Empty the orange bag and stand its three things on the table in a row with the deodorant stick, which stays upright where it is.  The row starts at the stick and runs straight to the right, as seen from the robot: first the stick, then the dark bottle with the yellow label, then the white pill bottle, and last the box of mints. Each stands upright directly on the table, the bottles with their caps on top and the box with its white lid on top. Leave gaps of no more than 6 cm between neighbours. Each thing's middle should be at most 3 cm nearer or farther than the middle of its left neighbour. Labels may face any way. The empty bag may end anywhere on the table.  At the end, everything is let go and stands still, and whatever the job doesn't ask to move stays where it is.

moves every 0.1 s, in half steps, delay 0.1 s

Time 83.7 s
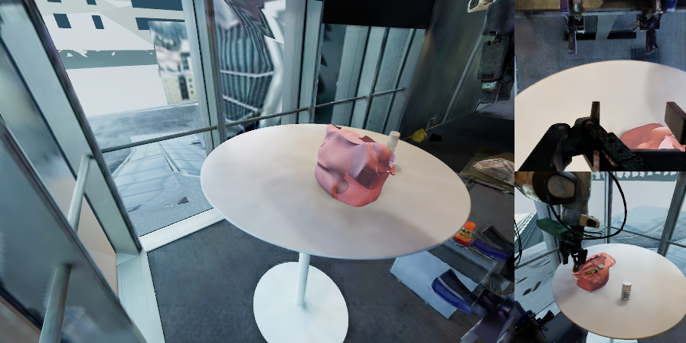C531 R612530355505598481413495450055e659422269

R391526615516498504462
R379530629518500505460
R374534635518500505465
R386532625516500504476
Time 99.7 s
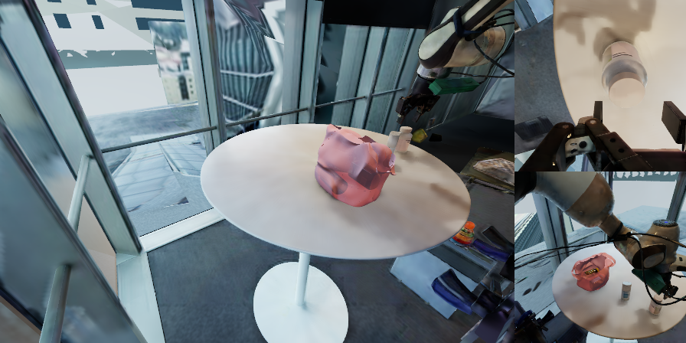C531 R641566447498597522401502484061e646449327

R397406408475494506494
R378424389474492504480
R368442377474492504485
R367464365477492501473
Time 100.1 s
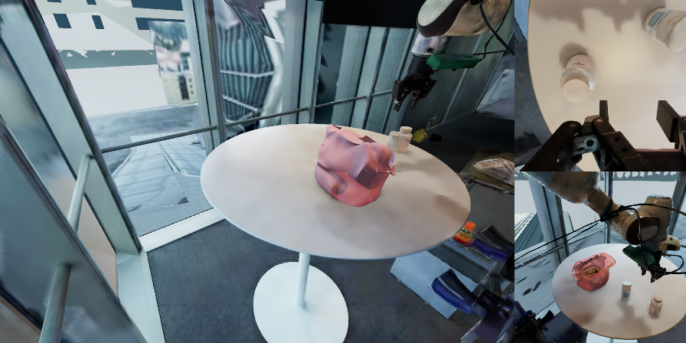C531 R625552436496599511402498481046e644442319

R368482356479492498483
R373496351482492495470
R376504348484492495478
R380510348486494494480
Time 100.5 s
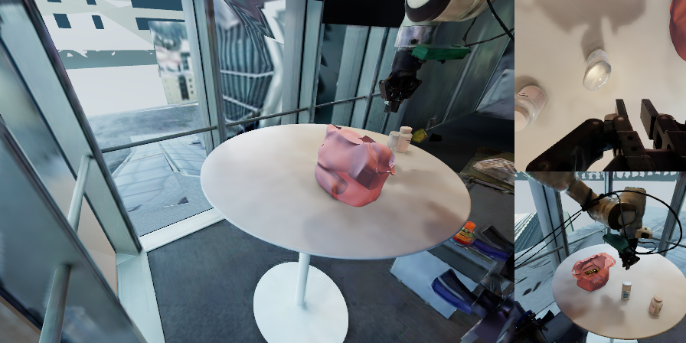C531 R601550415497600500403497477011e639437311

R383512350485494492490
R398524366488494493492
R412534383488494493500
R440558414488496495500
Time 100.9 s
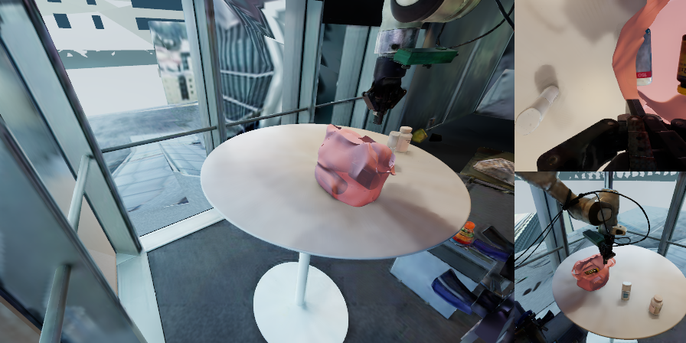C531 R583553395501600494403499474000e635435306

R458576440488498495500
R477596467491498497515
R483610486491500499515
R487604498494498500533
